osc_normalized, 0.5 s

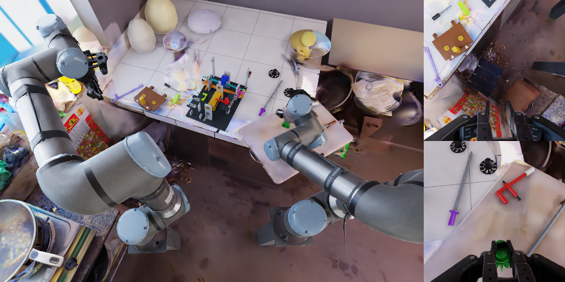R 461 -355 147, 39 -20 -90, -45 -89 0, 20. L 490 459 350, 0 0 -100, -97 -26 0, 28. Camera -122 18 1068, 47 0 -89, -4 -100 -2

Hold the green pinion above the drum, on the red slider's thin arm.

[0.000, 0.000, 0.004, -0.002, 0.000, 0.004, 1.00, 0.000, 0.000, 0.000, 0.000, 0.000, 0.000, 0.38]
